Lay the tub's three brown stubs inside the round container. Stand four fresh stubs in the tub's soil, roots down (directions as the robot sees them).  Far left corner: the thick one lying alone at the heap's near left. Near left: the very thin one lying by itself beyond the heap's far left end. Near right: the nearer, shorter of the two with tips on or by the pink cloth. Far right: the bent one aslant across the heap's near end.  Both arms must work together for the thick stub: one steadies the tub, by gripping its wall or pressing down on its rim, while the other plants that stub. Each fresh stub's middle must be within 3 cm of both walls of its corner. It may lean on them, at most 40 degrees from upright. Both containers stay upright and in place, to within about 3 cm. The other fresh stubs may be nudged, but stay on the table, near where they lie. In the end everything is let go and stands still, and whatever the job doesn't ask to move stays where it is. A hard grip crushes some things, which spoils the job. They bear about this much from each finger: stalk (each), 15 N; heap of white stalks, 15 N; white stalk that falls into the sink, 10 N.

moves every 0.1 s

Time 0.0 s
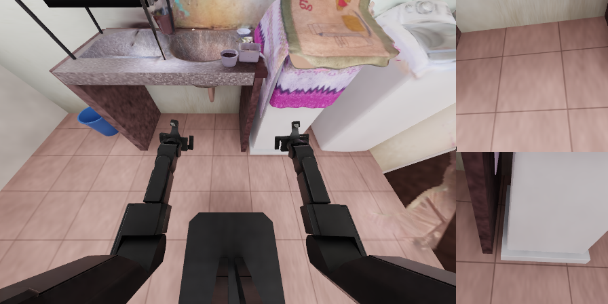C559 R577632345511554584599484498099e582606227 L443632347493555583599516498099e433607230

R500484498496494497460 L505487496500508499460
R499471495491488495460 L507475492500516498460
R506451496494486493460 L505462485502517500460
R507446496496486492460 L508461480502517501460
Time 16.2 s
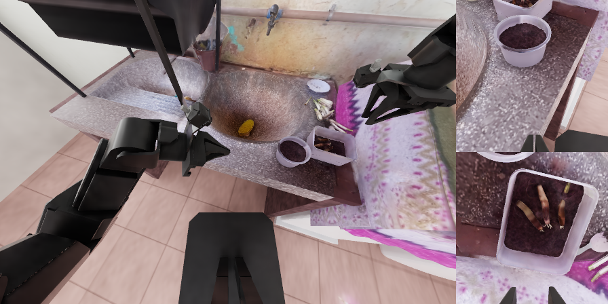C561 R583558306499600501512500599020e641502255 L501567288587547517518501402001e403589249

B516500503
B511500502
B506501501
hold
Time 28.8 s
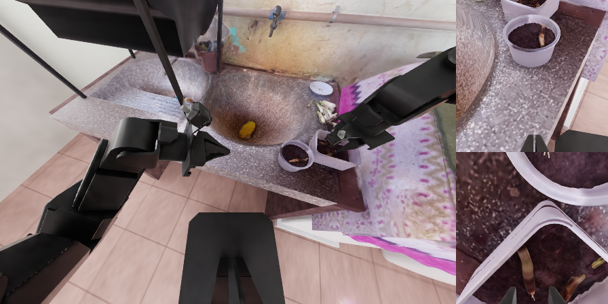C560 R582583299501600500464500593020e637504263 L502567287587547515517501401001e403589249

R511501503501500500500
R512501503501499500500
R511501502500500501500
R510500503501500500500
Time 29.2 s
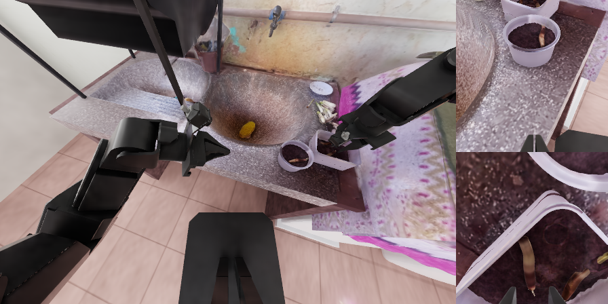C560 R584584300501600500460500592020e638505262 L502567287587547515517501401001e403589249

R508499502
R505498501
R504498500
R504498500
R504498500
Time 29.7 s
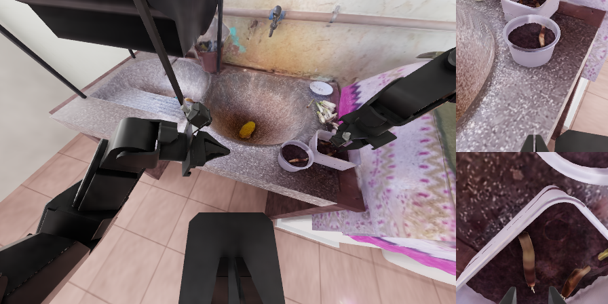C560 R585584300501600500460500592020e638505262 L502567287587547515517501401001e403589249

R504498500
R503499500
R502499501
hold
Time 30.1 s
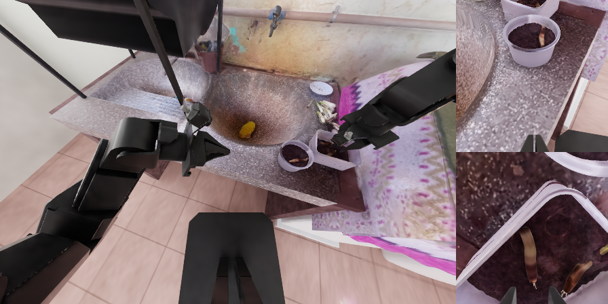C560 R586584300501600501461500592020e639506261 L502567287587547515517501401001e403589249

hold
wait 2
R501508500500504500500
R501515500500506500500
R502517497499506500500
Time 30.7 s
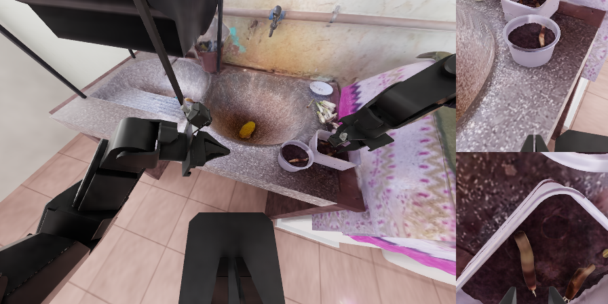C560 R586587301501600501466499594020e639507261 L502567287587547515517501401001e403589249

R501513498499504500500
R501510499
R501509499
R500508499
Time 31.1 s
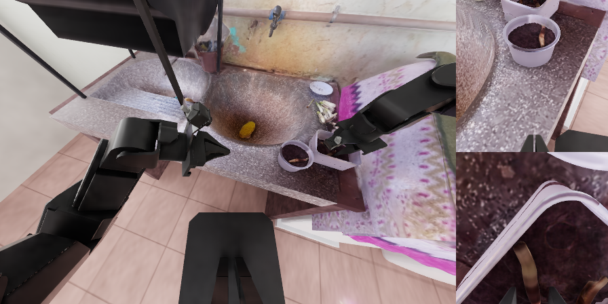C560 R587591300500600501469499595020e639509261 L502567287587547515517501401001e403589249

R499508499
R499508499
R499509500
R498506500
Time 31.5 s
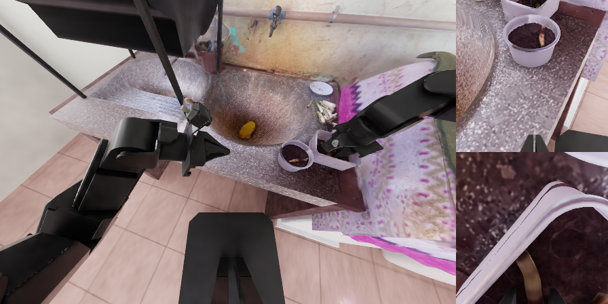C560 R587593300500600501469499595020e639510261 L502567287587547515517501401001e403589249

R498502500
R498502500
R498502500
R498502500
R499502500
R498502500
R498503500
R498501500
R499499500
R499500500499500500487
R498500501500500500487
